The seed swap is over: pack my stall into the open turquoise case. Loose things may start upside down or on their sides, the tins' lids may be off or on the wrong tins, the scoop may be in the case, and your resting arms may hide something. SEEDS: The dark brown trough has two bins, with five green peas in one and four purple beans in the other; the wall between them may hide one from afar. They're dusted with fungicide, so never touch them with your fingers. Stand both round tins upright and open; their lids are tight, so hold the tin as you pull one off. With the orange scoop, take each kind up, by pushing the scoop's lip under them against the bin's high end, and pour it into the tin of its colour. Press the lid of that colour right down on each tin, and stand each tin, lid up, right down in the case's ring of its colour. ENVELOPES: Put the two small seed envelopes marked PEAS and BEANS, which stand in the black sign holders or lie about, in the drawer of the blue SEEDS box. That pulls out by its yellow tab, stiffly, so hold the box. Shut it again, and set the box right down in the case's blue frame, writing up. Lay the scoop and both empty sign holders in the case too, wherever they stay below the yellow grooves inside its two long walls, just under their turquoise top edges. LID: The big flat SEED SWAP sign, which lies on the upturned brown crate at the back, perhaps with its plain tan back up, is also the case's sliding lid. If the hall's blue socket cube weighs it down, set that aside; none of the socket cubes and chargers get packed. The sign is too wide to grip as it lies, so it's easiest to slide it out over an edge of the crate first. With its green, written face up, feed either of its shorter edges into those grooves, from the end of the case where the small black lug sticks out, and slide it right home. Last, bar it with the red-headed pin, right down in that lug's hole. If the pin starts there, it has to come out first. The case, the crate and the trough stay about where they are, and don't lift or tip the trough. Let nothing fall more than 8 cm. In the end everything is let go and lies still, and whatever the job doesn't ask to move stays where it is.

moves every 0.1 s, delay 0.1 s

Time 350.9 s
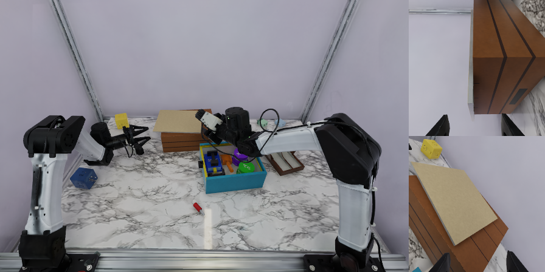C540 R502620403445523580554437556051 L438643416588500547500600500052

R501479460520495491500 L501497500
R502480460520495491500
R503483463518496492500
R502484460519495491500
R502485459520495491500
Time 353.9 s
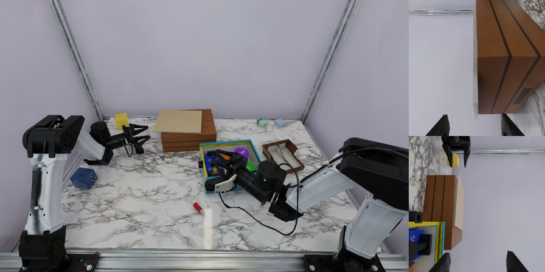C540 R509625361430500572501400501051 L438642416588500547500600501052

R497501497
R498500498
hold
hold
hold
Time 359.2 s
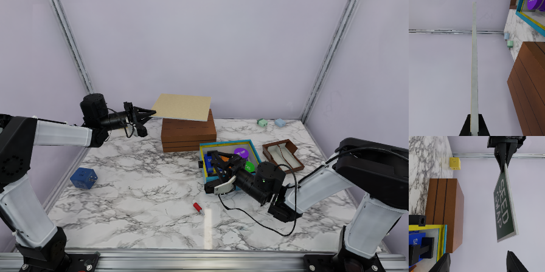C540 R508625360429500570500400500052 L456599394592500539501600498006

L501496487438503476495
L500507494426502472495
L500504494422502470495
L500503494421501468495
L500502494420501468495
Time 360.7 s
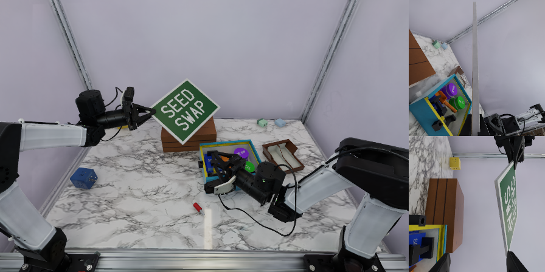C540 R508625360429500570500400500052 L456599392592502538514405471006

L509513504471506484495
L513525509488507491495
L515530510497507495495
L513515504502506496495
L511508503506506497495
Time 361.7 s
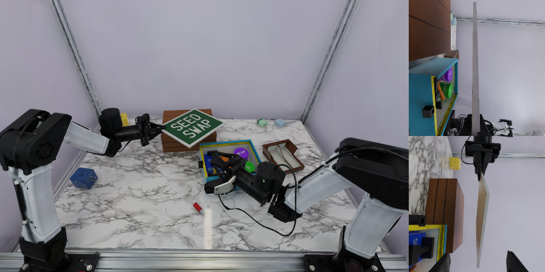C540 R508625360429500570500400500052 L462622399595504531502400507006

L505492500509505498495
L505495499507504498495
L504495499507504498495
L504493499507504498495
L504493499507504498495
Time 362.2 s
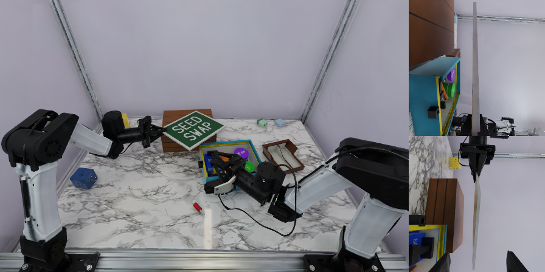C540 R508625360429500570500400500052 L462626399596503529501400506006

L504493499507504498495
L504491499507503498495
L503489498507503498495
L503487498507503498495
L503485498507503498495
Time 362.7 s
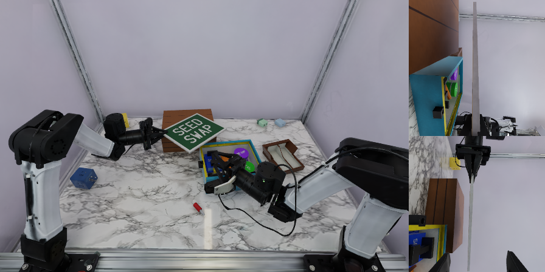C540 R508625360429500570500400500052 L463628400596503527501400506006

L503485498507502498495
L503486498507502498495
L503486498506502498495
L502487498506502499495
L502490499504502499495
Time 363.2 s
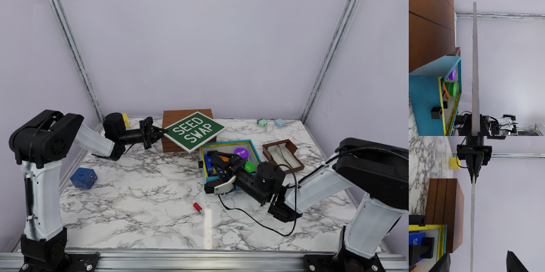C540 R508625360429500570500400500052 L463626399597500526500400502006

L501494499
L500496500
hold
hold
hold
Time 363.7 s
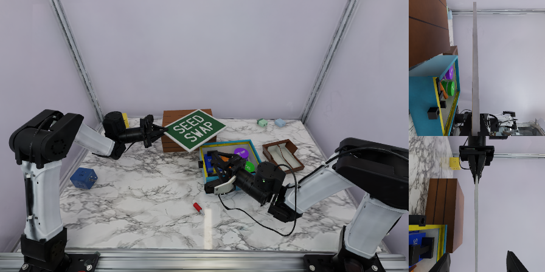C540 R508625360429500570500400500052 L464625399597499525499400499006

hold
R493501507
R486502514499500499500
R479501521
R476494525
R476491526
R478493527
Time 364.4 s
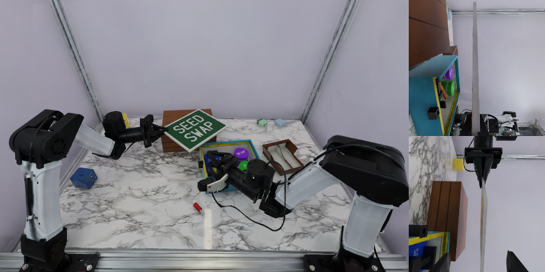C540 R501627365429502570498400501052 L464625399597499525499400499006

R478494527
R479494526
R484493520
R486492518
R488492516
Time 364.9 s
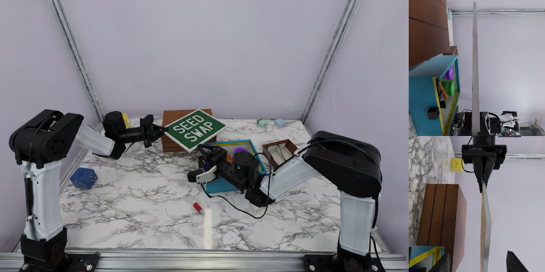C540 R494628372429503570498400502052 L464625399597499525500400500006

R488492517501501502500
R491492515
R492492513
R494491513
R493489514502501503500
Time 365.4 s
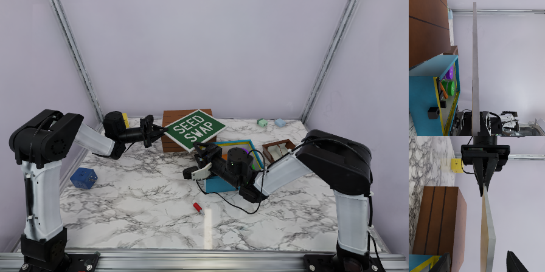C540 R490628375429503570498400502052 L464625399597500525500400500006

R493489515502501503500
R493490515502501502500
R495490513
R497490510
R498490508
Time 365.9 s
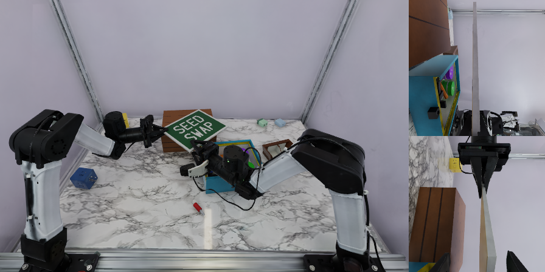C540 R488627377429502571498400501052 L464625399597500525500400500006

R499491507
R499491507
R499491507
R499491506
R500495504
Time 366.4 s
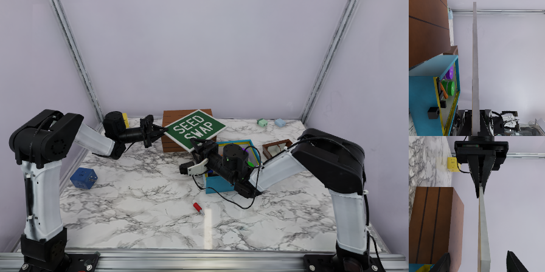C540 R488625379430501571500400500052 L464625399597500525500400500006

R500498501
hold
hold
hold
R500500500500500501460
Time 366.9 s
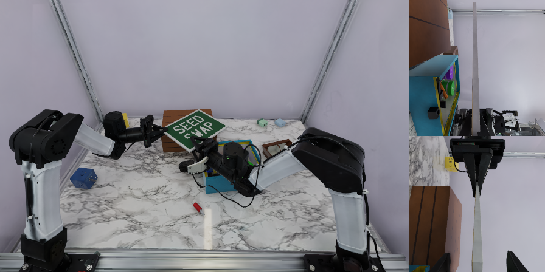C540 R488625379429500571500400500052 L464625399597500525500400500006

R500500500500500501460
R500500500500500501462
R500498500500500501487
R500499500500500500495
R500500500500500500495
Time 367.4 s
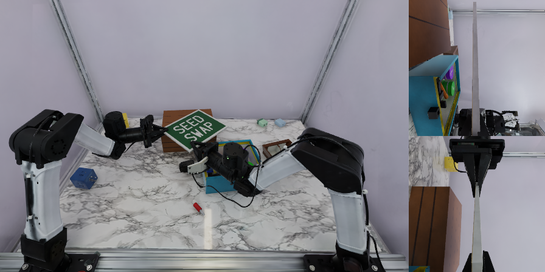C540 R488625379429500571500400500006 L464625399597500525500400500006

R500500500500500500495
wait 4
L500499499500500500535
L500499499500500500535
L500500499500500500528
R500498500 L500503500
R500497500 L500506500
R500497500 L500506500
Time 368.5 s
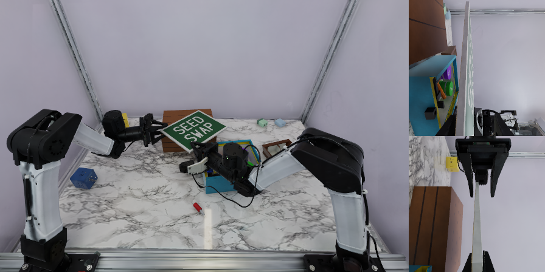C540 R488626379429501571500400501006 L464623399597499525499400499039

R500497500 L500506500
R500497500 L486507496
R500497500 L471508492500501501500
R500497499 L472508491
R500498500 L464506484503502504500
R500497500 L463499477508504505500
R501497500 L474498477508505505500
R502501502500502500495 L476498473511506507500
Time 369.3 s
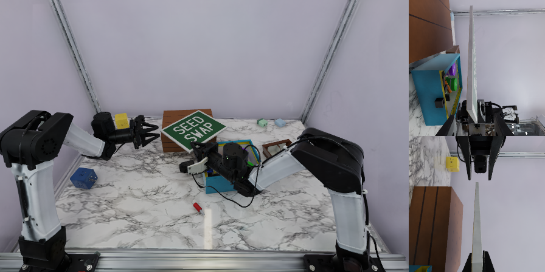C540 R488626379429501571500400501006 L452622395597500525502400494039

R504504504499503498495 L480502470512506509500
R498495499498512498495 L479504463514507511500
R491486494498520497495 L478501461516507511500
R480483487499524498495 L482503463516508510500
R470482477500522500495 L486508464513508509500
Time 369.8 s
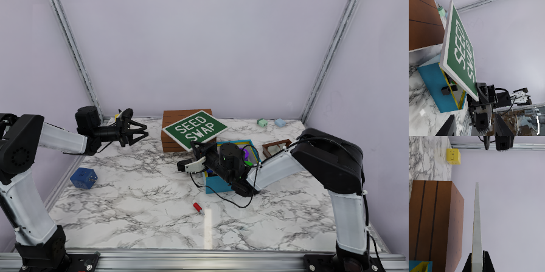C540 R485623378438502578498400501006 L445616387598506521512406469039

R473490478500521500495 L489513467509508507500
R476509483498521497495 L490510469510507507500
R478522485497521495495 L491503471512507506500
R480524486497519494495 L492497474514507505500
R478524482497517495495 L494493476516507505500
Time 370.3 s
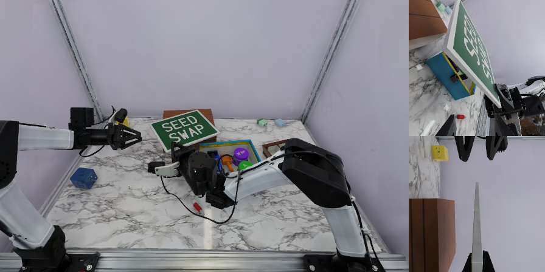C540 R470620369452498588502400499006 L442616378598514517520414452039

R476523480498517496495 L495493477516507505500
R478521482498516496495 L495494479514506504500
R477527480498516495495 L496493482515506504500
R478532479498516494495 L498493483516506504500
R480530482498515495495 L499494486515505504500
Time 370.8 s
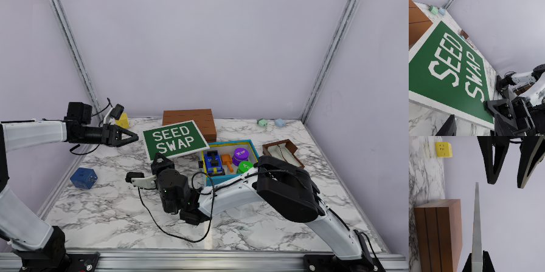C540 R456626361467498594504400499006 L442612373597518514522431431039

R482537482498517495495 L499494486516505505500
R485541483498518495495 L500494487517505506500
R489538486498517496495 L501494489516505506500
R497538489498513495495 L503495489518505507500
R505535493498509494495 L505495488520506508500
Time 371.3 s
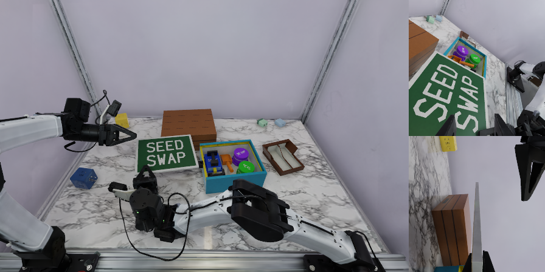C540 R449637356482498598505400499006 L442610371596522515524451416039

R510529497499506496495 L506495490522506509500
R510525500499505497495 L508494492523507510500
R508520499499503498495 L506496493517505507500
R509522500499503496495 L507497496516505508500
R511523500499502495495 L507498497515505507500
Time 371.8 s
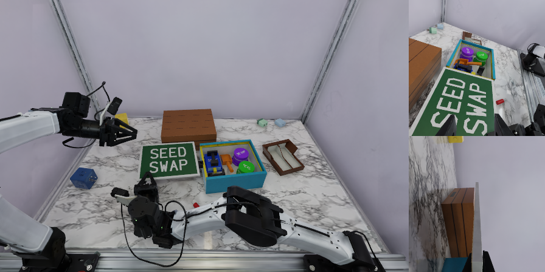C540 R451641357485498599505400499006 L443607370595528517524476406039

R511525500499502494495 L507498498514505507500
R510524500499502494495 L506498499512505506500
R508518500499502495495 L506498499510504505500
R507515500499502495495 L507497500509504504500
R507516500499502494495 L507498499508504504500
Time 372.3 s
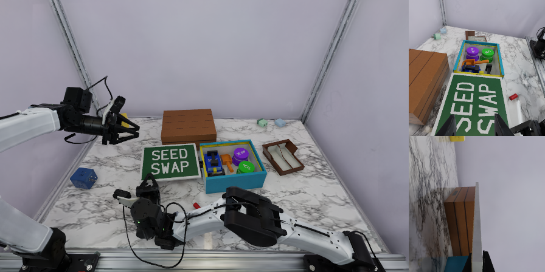C540 R452643356485498599505400499006 L446605372593532518521496402039

R506517499499502494495 L505499499506504503500
R506516499499502494495 L503499499504503502500
R506514500499502495495 L502501498
R505512501499502496495 L502504496
R503508500499501497495 L502504496497502500500
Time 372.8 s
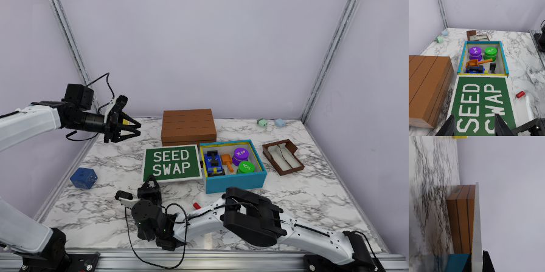C540 R453645356486499599503400499006 L447604373592534520520503402039

R501506500 L502504496497502500500
R500504500 L502503496497502500500
L502503497497501499500
L501503498497501499500
L501503499
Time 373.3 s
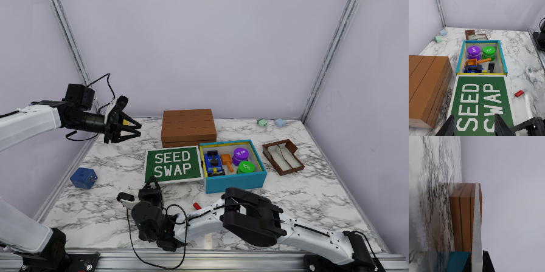C540 R454647356486500599500400500006 L447604372592534518518503402039

L500503499
L500502499
hold
hold
hold
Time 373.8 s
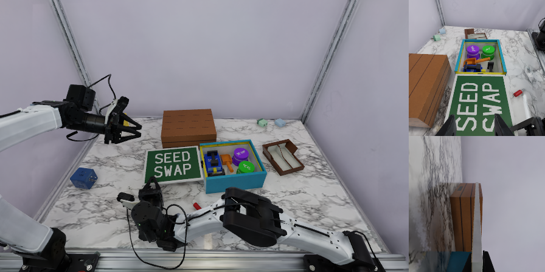C540 R454647356486500599500400500006 L447605372592534518518501402039

R501500500500500499495
R504502500500500498495
R506504501500500497495
R508505501500500496495
R508501501500501497495
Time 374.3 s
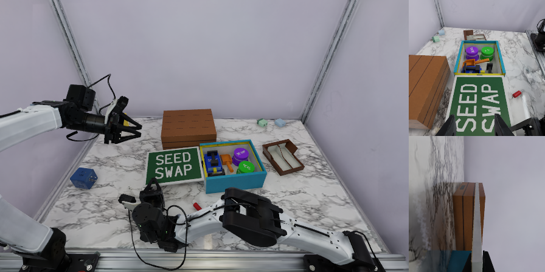C540 R455651356486501599493400500006 L447604371593534517518501402039

R508498501499501499495
R509495501
R511494502499502503495
R509491502500502505495
R508489502500503506496
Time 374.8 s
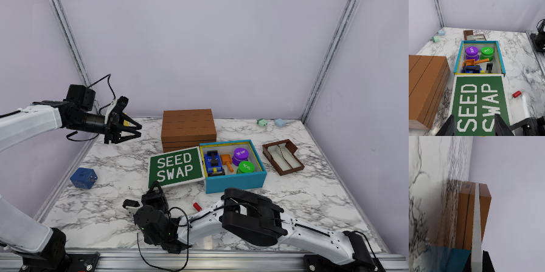C540 R456653356484503599486401500006 L447604371593534517518501402039

R507488503500503507496
R507487503500503508496
R507487503500503508496
R507487503500503508496
R506487503500503508496
R505487503500503508496
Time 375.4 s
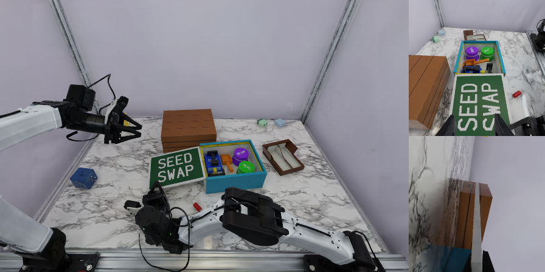C540 R457653356484503599486401501006 L447604371593534517518501402039

R504489503500503507496
R504493503500503505496
R503497502
R503499501
R503500502
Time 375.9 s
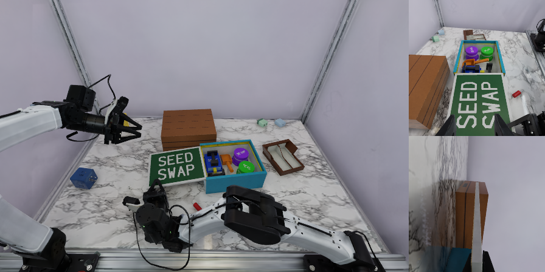C540 R457650356485502599493400501006 L447605371593534517518501402039

R503500501
R502500501
R502500501
R502500501
R502500501
R502500501
R502500501
hold
R503496501501501503496
R504493502501501506496
R506491502502501508496
R507490503502501509496
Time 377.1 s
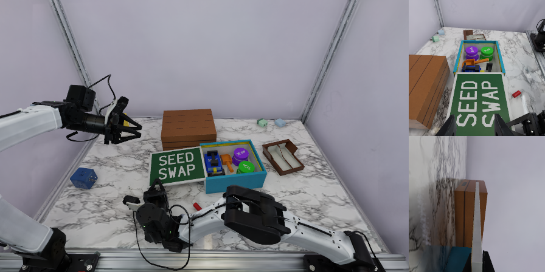C540 R458649356487501599496400500006 L447605371593534517518500402039

R511493503502500507496
R515497503501500504496
R519498501501498502496
R518497497501495503495
R520497496501494503495
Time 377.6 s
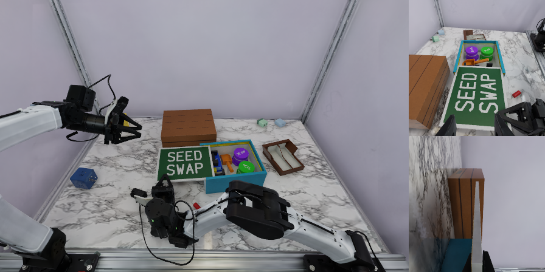C540 R467647360493500600500400500006 L447605371593534517518500402039

R521498496501494503495
R522498497501493502495
R523499499501493502495
R524499500501493502495
R522499500501493502495
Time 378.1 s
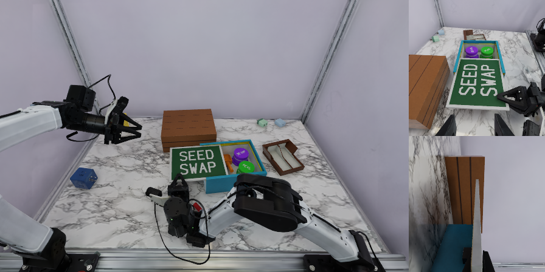C540 R481647361493500600501400500006 L447605371593534517518500402039

R520500501501493501495
R516500501501493501495
R511500500501493501495
R503500499501492500495
R501501499501492500496
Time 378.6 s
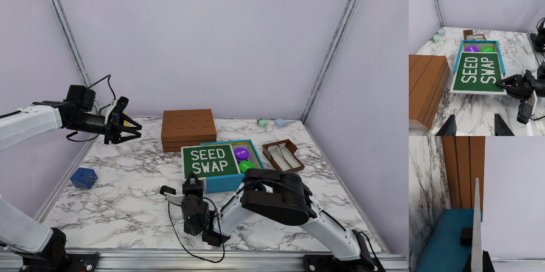C540 R490647362494500600501400500006 L447605371593534517518500402039

R500502499501492499495
R500502499501492499496
R500501499501492500496
R499501499501492500495
R500502499501492499495
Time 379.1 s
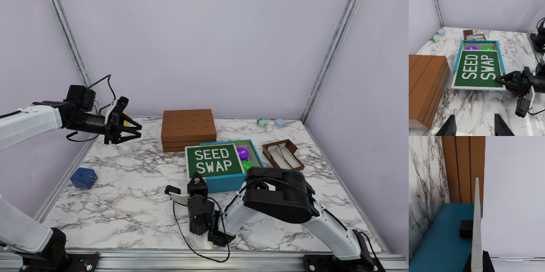C540 R494648362494500600501400500006 L447605371593534517518500402039

R498502499501492499495
R496502499500492499495
R493502499500492499495
R491502498500492499495
R491502498500492499495
